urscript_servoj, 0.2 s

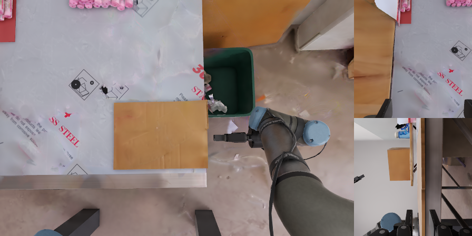R joints -108 -138 -102 -123 160 -93, 435 -320 472, -2 100 0, 0 0 -100, 24. L joints -45 -55 -110 -85 72 40, 377 377 875, 47 1 -88, 2 -100 0, 88. Camera 448 -206 1320, 7 3 -100, 0 -100 -3
servoj([-1.8789, -2.4147, -1.7728, -2.1427, 2.7920, -1.6202]) # right
rq_move(186) # right
servoj([-0.7861, -0.9538, -1.9168, -1.4815, 1.2652, 0.7001]) # left
rq_move(0) # left

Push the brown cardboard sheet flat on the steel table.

servoj([-1.9484, -2.3783, -1.7104, -2.2317, 2.7235, -1.6017]) # right
rq_move(67) # right
